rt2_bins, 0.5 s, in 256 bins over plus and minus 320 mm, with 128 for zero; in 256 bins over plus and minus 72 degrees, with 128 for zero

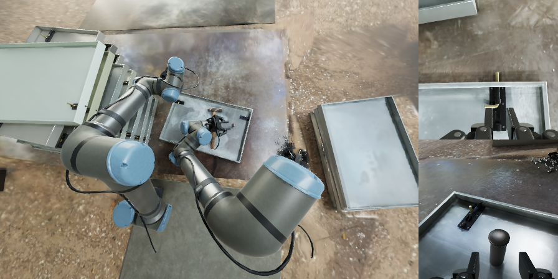R 547 -132 77, 30 -78 -55, -95 -30 -10, 45. L 726 254 98, 7 35 -93, 98 -17 1, 17. Camera 281 -87 836, 20 9 -98, 12 -99 -6

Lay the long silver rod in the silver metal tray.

0 126 115 161 134 129 123 126 123 122 130 128 128 128 203
